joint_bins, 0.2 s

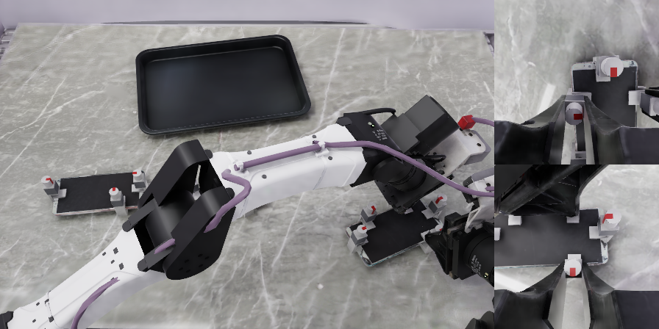R joints -27 28 4 -15 -41 -29, 206 -297 48, 82 33 -48, 37 -93 0, 16. L joints -64 153 139 -37 4 5, 278 -268 43, 22 -61 -76, -94 -35 0, 18. Camera -116 2 711, 57 0 -82, 0 -100 0

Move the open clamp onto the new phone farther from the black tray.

127 129 127 129 126 126 0 128 128 129 128 128 128 0
